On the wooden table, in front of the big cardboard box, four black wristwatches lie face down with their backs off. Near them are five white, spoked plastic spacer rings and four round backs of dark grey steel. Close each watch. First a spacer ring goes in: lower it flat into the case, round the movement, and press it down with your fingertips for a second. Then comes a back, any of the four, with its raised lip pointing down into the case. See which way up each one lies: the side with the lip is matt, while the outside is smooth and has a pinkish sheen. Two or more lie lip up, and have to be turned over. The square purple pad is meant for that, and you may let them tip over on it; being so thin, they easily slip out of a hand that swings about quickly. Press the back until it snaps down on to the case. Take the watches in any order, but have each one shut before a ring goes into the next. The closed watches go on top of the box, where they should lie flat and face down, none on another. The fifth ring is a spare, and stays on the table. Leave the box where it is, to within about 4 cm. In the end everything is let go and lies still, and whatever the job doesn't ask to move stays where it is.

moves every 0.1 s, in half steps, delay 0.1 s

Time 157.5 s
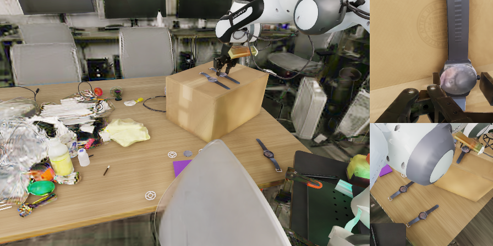C534 R549612531488597522412500452048e594517408

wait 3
R501498496
R501500496
R503500497
R503500497
R503500497
R503500497
R503500497
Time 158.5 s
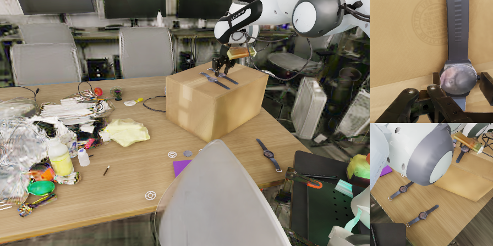C534 R548613532488597522412500452048e593519409

R503500497500500500514
R503500497500500500513
R503498497500500500512
R503496495500500500507
R501484496
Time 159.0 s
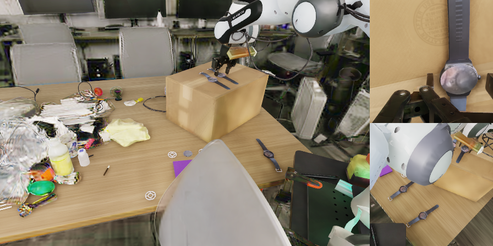C534 R548613532488597522412500452060e593519409

R499472496
R499460496
R499450494
R493442479498498500495
R487436462496496499495
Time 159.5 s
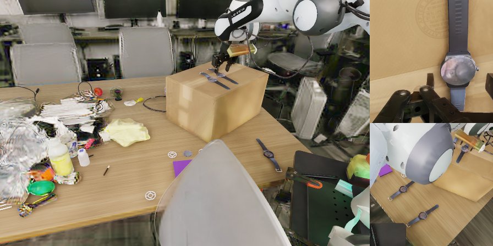C534 R548609533488596524412501452059e593517408

R476450436495492497500
R466466414495488497500
R463482400495486495500
R460490395495484497500
R460494397497482497500
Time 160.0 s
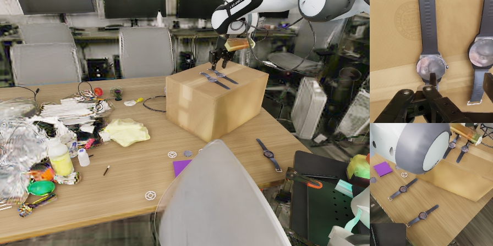C534 R542602523488597521415501448055e592508403

R460492397498482499500
R472490420500484500500
R470488421500484500500
R470488419500482500500
R461490411500480500500
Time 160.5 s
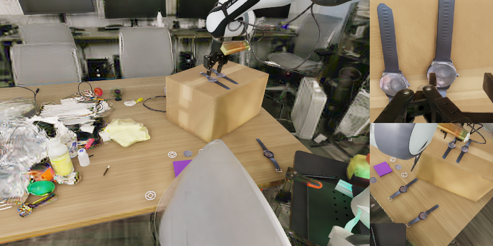C534 R535603508490598518419502441055e589499396

R468488428500484500500
R465488424500482500500
R462486423500482500500
R456488414502480500500
R465486432502484501500
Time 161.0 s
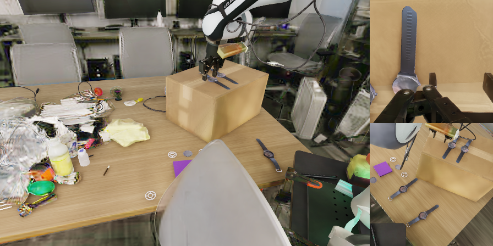C534 R529603496490598515424503435055e588494391

R464488429502484501500
R463488427500484502500
R459490417500482502500
R465488434502486501500
R463492433502484501500
